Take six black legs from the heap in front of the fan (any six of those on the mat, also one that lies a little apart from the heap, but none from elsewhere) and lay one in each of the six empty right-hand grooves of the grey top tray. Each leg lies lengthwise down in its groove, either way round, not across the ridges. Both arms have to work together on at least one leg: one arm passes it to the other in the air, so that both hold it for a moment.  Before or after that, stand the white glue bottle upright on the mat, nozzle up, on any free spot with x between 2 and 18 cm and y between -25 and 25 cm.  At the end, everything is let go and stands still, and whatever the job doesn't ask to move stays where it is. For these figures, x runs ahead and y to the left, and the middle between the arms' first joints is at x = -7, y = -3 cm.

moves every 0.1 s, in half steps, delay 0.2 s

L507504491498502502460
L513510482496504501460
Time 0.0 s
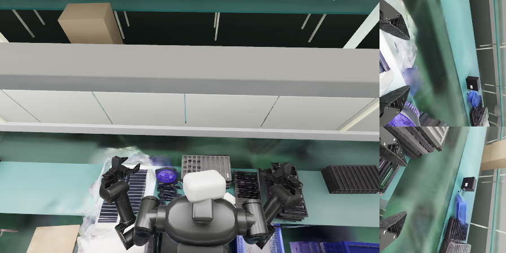C557 R624794363470559575592499538092e586788264 L406794375536557574590500456093e427785262

L517514476494506501460
L519514476494508503461
L517510480495506503477e488488472
L517510480495506503486e486488470
L517514476494506503495
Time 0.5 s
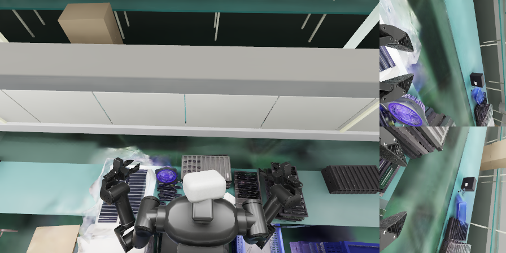C557 R624794363470559575592499538092e586788264 L409797370538560571588500453037e426784258

L519514476494506503500
L521514477495508503500
L521514477495508503500
L522514475494506501500e490486470
L522514475494506501500e488484470
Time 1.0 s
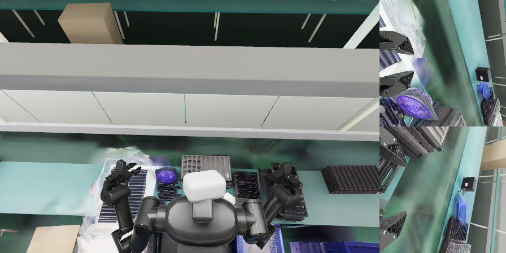C557 R624794363470559575592499538092e586788264 L413799365539564566586501448033e425782252

L515512480495506503500
L517510480495506503500
L519512478495506503500
L519514476494508503500
L522514475494508503500
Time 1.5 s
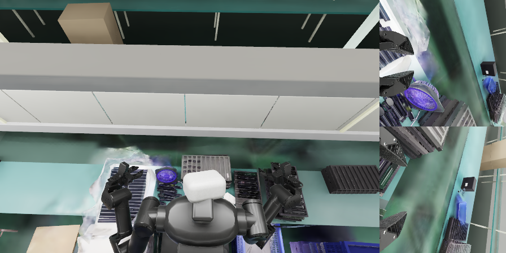C557 R624794363470559575592499538092e586788264 L417802359540568562583501445033e423779247

L522512475494506503500
L522512475495506503500e490482472
L522514475495508503500e490480472
L515512478495506503500
L517512480496506501500
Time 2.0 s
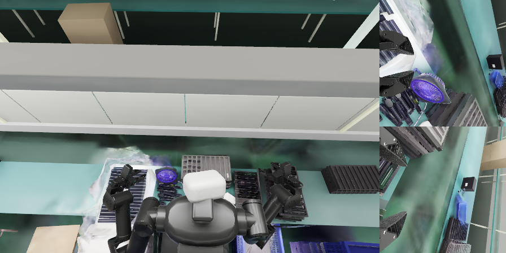C557 R624794363470559575592499538092e586788264 L421805353541571556580501440033e423776242

L519512478495506503500
L522514475494506503500
L522514475494508503500
L520514474494508503500e491480479
L521514477495508503500
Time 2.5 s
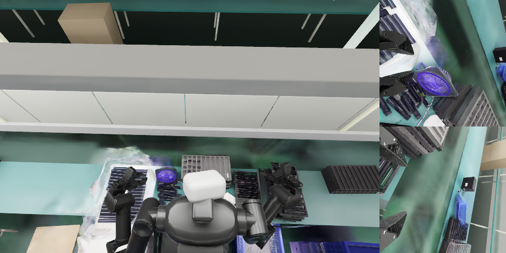C557 R624794363470559575592499538092e586788264 L424808348542575552578500437033e422773237

L522514475495506503500
L517512480496504501500
L517512480496506501500
L519512478495506503500e493480481
L522514475495506503500e491478479
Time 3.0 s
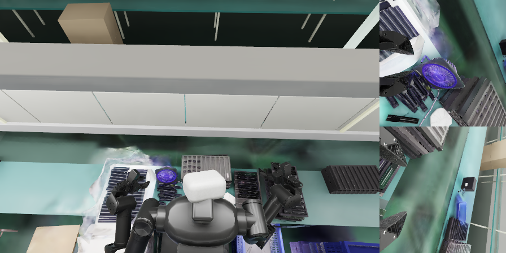C557 R624794363470559575592499538092e586788264 L428810343542578547574500433033e421770233

L522514475495508503500
L522514475495508503500
L521514477495508503500
L521514477495506503500
L517512480496506501500
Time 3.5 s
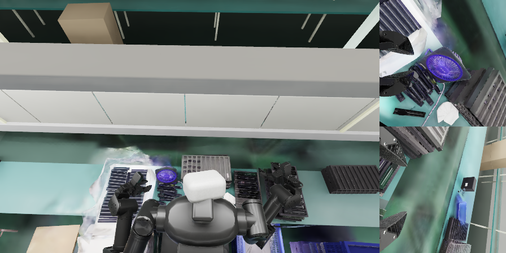C557 R624794363470559575592499538092e586788264 L432813337542581542571500429033e420766229

L519512480496506501500
L519514478495506503500
L521514477495508503500
L521514477495508503500
L521516477497506504500
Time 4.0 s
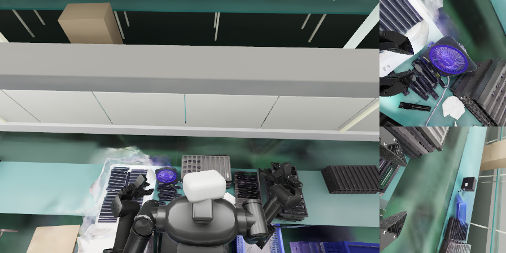C557 R624794363470559575592499538092e586788264 L436816333541583537567500426033e420763226

L523516477498506502500
L524516475496506501500
L519512480496506501500e491484491
L519512480498506502500
L519514478497506504500
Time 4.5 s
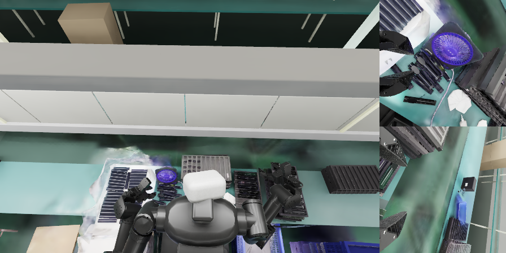C557 R624794363470559575592499538092e586788264 L440820328540585533564500423033e420759223

L521516477495508503500
L523516477496508501500
L521516477498506502500
L523516477498506502500
L523516477496506501500
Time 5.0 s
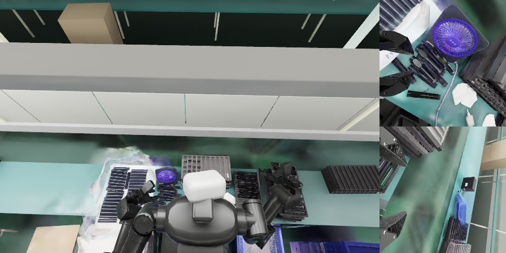C557 R624794363470559575592499538092e586788264 L444823323539587530560501420033e418756221

L521514481496506501500
L519514482498506502500
L521516481498506502500
L523518479498508502500
L523518479498508502500e507498495
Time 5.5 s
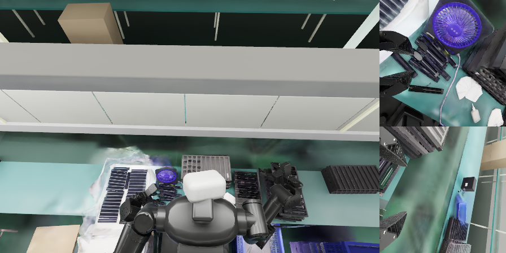C557 R624794363470559575592499538092e586788264 L447827319538589526556500417033e418753219

L521520479496508501500e509500493
L523520477496506501500
L523518479498506502500
L521516481
L521516483498506500500
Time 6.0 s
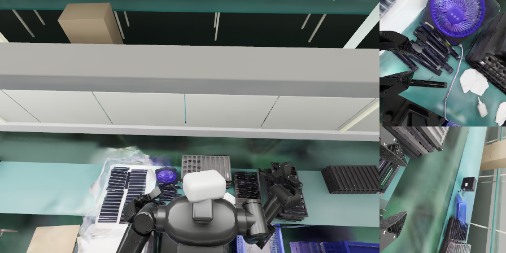C557 R624794363470559575592499538092e586788264 L452831314537590522551500414033e418752219

L519518480498506502500
L521520479498506502500
L523520479496506501500
L521518481496506501500
L518516484498506500500e511504495
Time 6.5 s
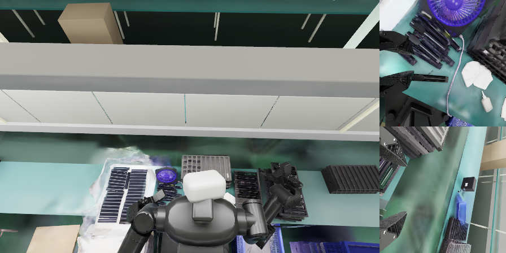C557 R624794363470559575592499538092e586788264 L456835310536591519547500412033e418751218

L516514486500506500500e515502492
L516514486
L516512486498504502500
L512510487
L514508490
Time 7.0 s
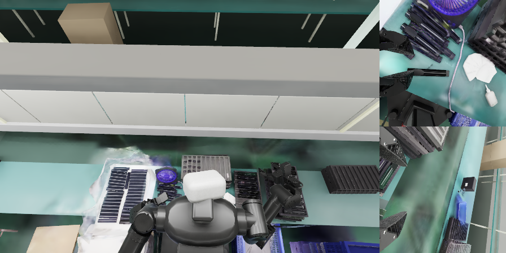C557 R624794363470559575592499538092e586788264 L458839307535592517544500410033e419752218

L509508491
L511508491498504500500
L509508491
L509508491e513504496
L509508493500502500500e515502492
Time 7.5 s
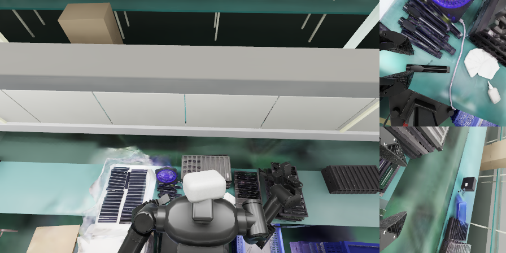C557 R624794363470559575592499538092e586788264 L461840306535592516542499409033e419752218

L512508489
L512508489498502500500
L509508491
L509506491500502500500
L509506495500504502500
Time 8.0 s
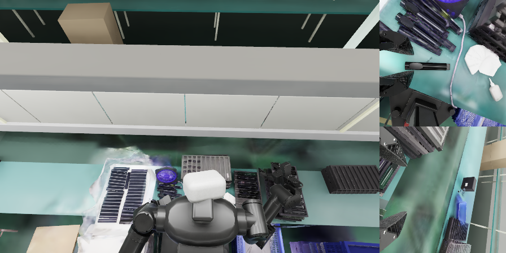C557 R624794363470559575592499538092e586788264 L462842304535592515541499409033e420752217

L509508491
L511508491e508504497
L507504495
L507502495
L505500497
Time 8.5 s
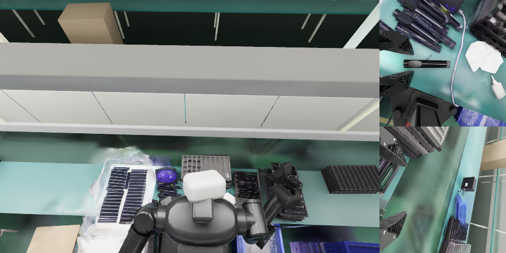C557 R624794363470559575592499538092e586788264 L463843303534593515539500408033e420753217

L505500497
L505500497
L505502497
hold
hold
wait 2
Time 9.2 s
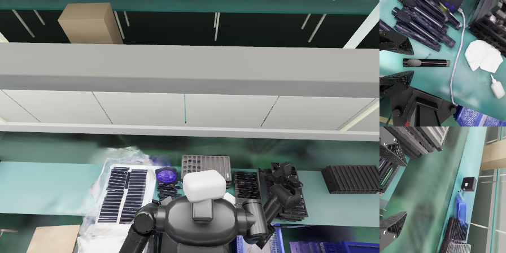C557 R624794363470559575592499538092e586788264 L464844303535593514539500408033e421753217

L500508500
L500514500
L500514502
L499512504500502500500
L499512504
L500512502
L500510502
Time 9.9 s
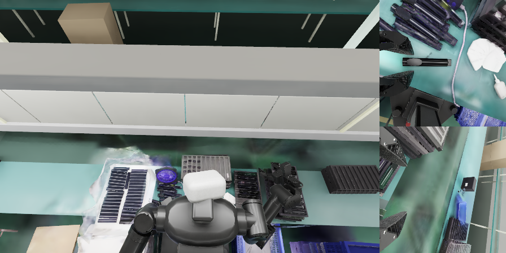C557 R624794363470559575592499538092e586788264 L463847302535593513539499408033e421754218

L499510504
L501508504
L501508504
L501508504
L499510504
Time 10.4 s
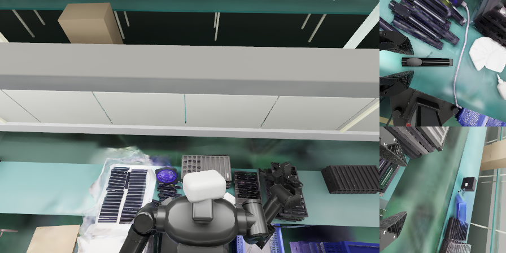C557 R624794363470559575592499538092e586788264 L463849302534593513538499408033e421755218

L500510502
L500510502
L499510504502502500500
L501508504
L499504504
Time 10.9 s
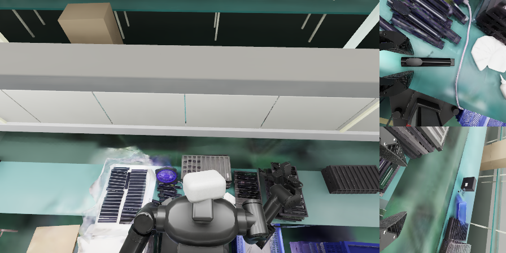C557 R624794363470559575592499538092e586788264 L463852302534593513538499407033e421755219

hold
hold
hold
hold
hold
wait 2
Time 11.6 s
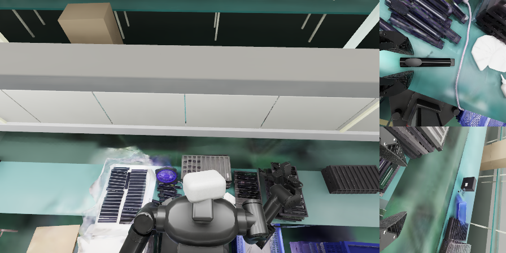C557 R624794363470559575592499538092e586788264 L464852303535593514537500407033e421756219

L500500502500500500475
L497500504500500500475
L498500502500500500481
L498500502500500500489
L498488502500500500489
L498476502500500500489
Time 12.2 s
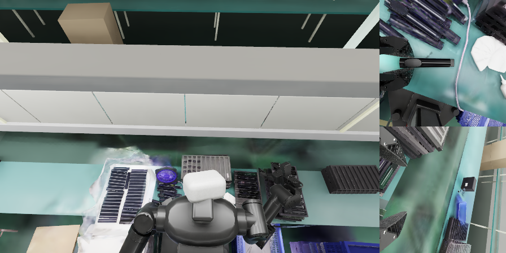C557 R624794363470559575592499538092e586788264 L464852303535593514537500407020e421756219

L496468501
L496470499
L496482501
L501482506500504500490
L505478509500508502490
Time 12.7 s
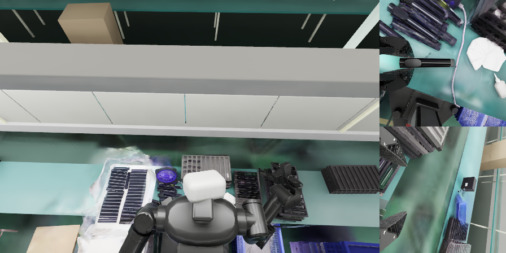C557 R624794363470559575592499538092e586788264 L464847303535593514537500407020e420754219

L510472517502508502490
L518472513500510498490
L520474513500510498490
L516474512502510500490
L520472513502510498490
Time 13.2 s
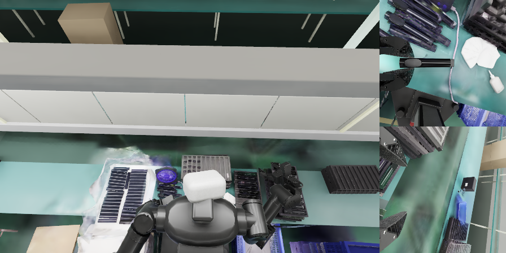C557 R624794363470559575592499538092e586788264 L465841305535593511530499405020e418756222

L517478508500508498490e503514510
L515480512500510500490e504520513
L518478513500510500490
L522474517502510498490
L522474515500510498490
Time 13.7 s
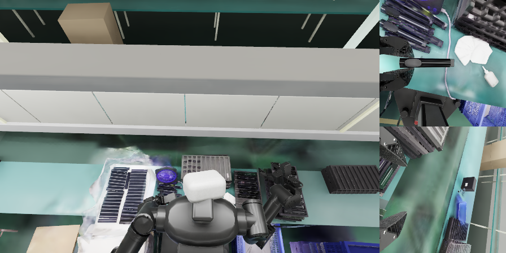C557 R624794363470559575592499538092e586788264 L468836308535593508522500403020e416760226

L518476515500510500490
L520474515502512498490
L520474513502512498490
L517480510500508500490e506520519
L516482512500508500490e505522521
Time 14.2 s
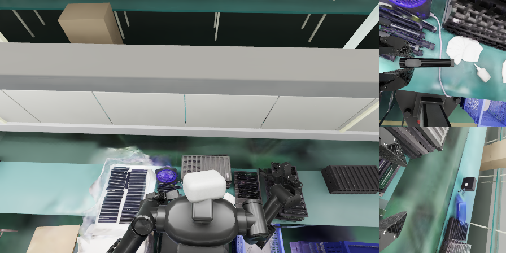C557 R624794363470559575592499538092e586788264 L472830311536593505513500401020e415765232

L520480513500510498490
L520478515502510498490
L520476515502510500490
L520474513500512500490
L520474515500512498490e481516552
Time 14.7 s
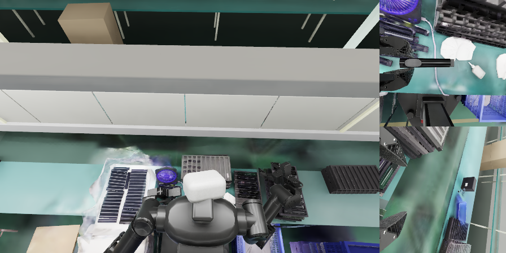C557 R624794363470559575592499538092e586788264 L475825314535594502506500400020e414770240

L518476517502510498490e476512555
L515482510502510500490
L517482508500510500490
L519480511500510500490
L518478517502510498490e484508560
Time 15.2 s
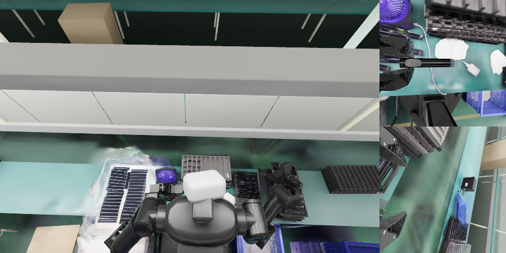C557 R624794363470559575592499538092e586788264 L479820317535593499497500400020e411773251

L520478515500510498490e477504567
L516476514502512500490
L518476515502512500490
L516478512500512500490e467486592
L513484510500510500490e469482581
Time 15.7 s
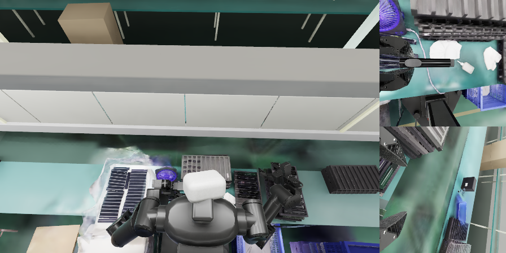C557 R624794363470559575592499538092e586788264 L483815321536593497489501401020e408775265

L513482512502510502490
L517480510502512500490
L516478512502512500490
L516478512500512500490e488474577
L516476512502512500490e489472577
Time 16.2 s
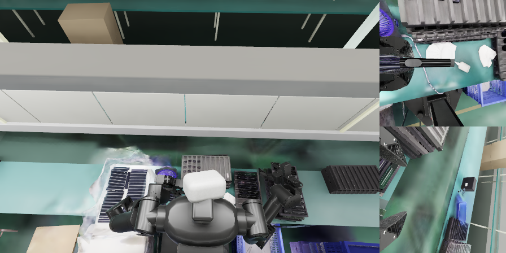C557 R624794363470559575592499538092e586788264 L486810324535593494480501402020e404772282

L516476516504512501490
L516478512502512500490
L513486508500508500490e499480548
L513486510500508500490e501478551
L512482514500512502490
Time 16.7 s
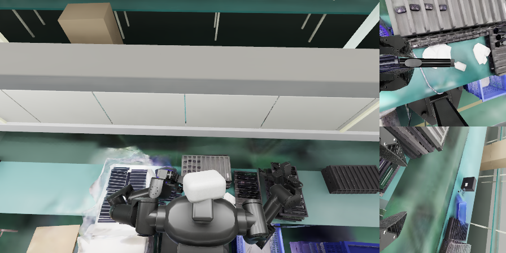C557 R624794363470559575592499538092e586788264 L490805327535593491472501404020e403767297

L516478516502512500490
L520478515502512500490
L518480513500512500490e508476547
L518480517500512500490
L514482516502510500490
